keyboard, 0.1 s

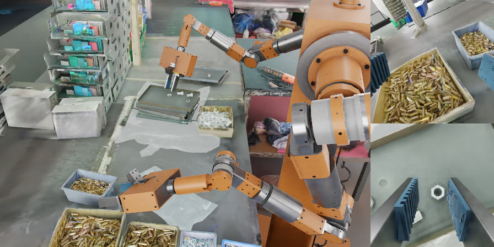R -66 651 1274, -28 91 -31, -74 0 67, 27. L -183 613 601, -91 36 22, 34 34 87, 88. Camera 760, 0 55 83, 100 0 0

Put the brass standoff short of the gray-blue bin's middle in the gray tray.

R> d1 r4 w2 L> d2 f2 w6 i1
